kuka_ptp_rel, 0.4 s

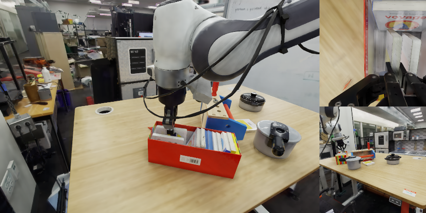R joints 6 38 40 -85 -35 112 6, 585 391 102, 8 -11 -99, -72 68 -14, 13. Camera 249 639 392, 77 -46 -45, -51 -86 2

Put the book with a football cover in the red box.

PTP_REL {A1 0.82, A2 0.14, A3 -0.02, A4 -0.40, A5 -0.22, A6 0.30, A7 1.10}
GRIP(0.0)
